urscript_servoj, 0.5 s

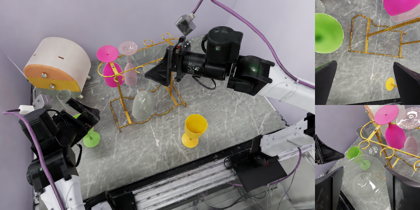R joints 49 78 84 -15 0 23, 278 33 405, 66 74 -15, 65 -66 -39, 69. L joints 10 48 56 -42 20 -27, 259 277 265, 83 -20 -52, 15 -82 56, 91. Camera -85 147 833, 49 -16 -86, -32 -95 0
servoj([0.8478, 1.3643, 1.4710, -0.2594, 0.0070, 0.4042]) # right
rq_move(63) # right
servoj([0.1803, 0.8398, 0.9756, -0.7303, 0.3459, -0.4715]) # left
rq_move(1) # left

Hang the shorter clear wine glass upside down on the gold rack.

servoj([0.8815, 1.5884, 1.8456, -0.5760, -0.0229, 0.0203]) # right
rq_move(177) # right
servoj([0.0964, 0.9666, 1.0160, -0.8198, 0.0836, -0.1026]) # left
rq_move(0) # left
